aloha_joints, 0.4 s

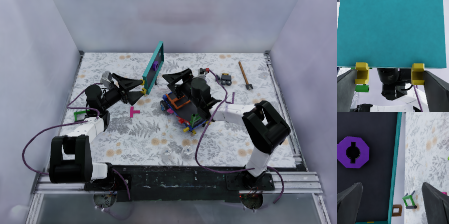R joints 39 100 55 38 6 78, 400 39 200, 84 53 -13, 1 -26 -97, 67. L joints 1 76 32 43 49 -90, 334 160 240, 67 -74 -1, 0 0 100, 71. Camera -194 36 937, 50 1 -86, 0 -100 -1
[0.015, 1.322, 0.559, 0.753, 0.861, -1.572, 0.77, 0.681, 1.749, 0.955, 0.671, 0.104, 1.370, 0.73]

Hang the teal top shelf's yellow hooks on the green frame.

[0.015, 1.322, 0.559, 0.753, 0.861, -1.572, 0.33, 0.726, 1.803, 1.017, 0.785, 0.207, 1.580, 0.74]
